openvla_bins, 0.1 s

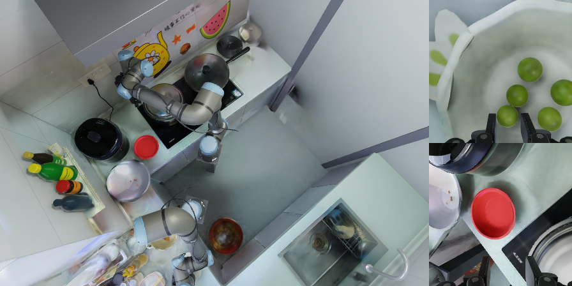R -478 -246 1347, -5 69 72, 10 -72 69, 40. L -149 830 1377, 0 26 97, -6 -96 26, 28. Camera 1582, 0 -27 -96

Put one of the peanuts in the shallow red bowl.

128 128 128 128 128 128 117 124 119 116 125 133 136 83
